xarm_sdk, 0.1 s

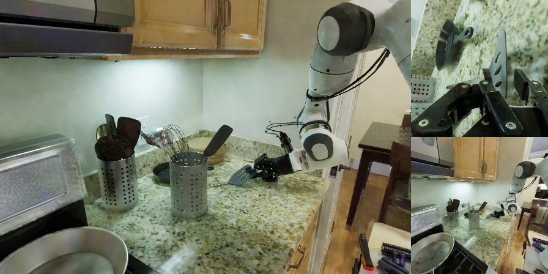R 558 -262 42, 86 31 -41, -24 -47 -85, 33. Camera 119 559 493, 60 -74 -32, -77 -63 1
arm.set_servo_cartesian([557.5, -261.9, 42.5, -115.8, -19.1, -61.4])
arm.set_gripper_position(322)

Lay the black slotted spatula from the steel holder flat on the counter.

arm.set_servo_cartesian([546.0, -265.1, 48.4, -116.3, -18.7, -61.2])
arm.set_gripper_position(387)
